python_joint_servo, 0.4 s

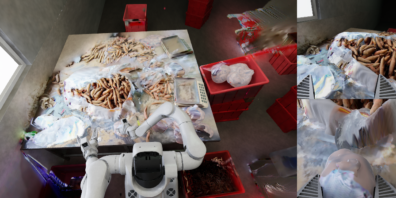R joints 39 8 -132 -102 141 26 -44, 423 247 55, 47 42 -78, 46 -87 -19, 101. L joints 151 3 -34 -174 -44 4 25, 273 439 325, 84 40 -37, 44 -90 0, 119. Camera -169 -12 1364, 56 0 -83, -4 -100 -3
right.servo_j([0.685, 0.135, -2.307, -1.780, 2.457, 0.456, -0.767])
right.gripper.move(0.101)
left.servo_j([2.634, 0.054, -0.599, -3.034, -0.765, 0.063, 0.429])
left.gripper.move(0.119)

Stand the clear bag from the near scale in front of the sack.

right.servo_j([0.685, 0.138, -2.304, -1.774, 2.460, 0.448, -0.767])
right.gripper.move(0.068)
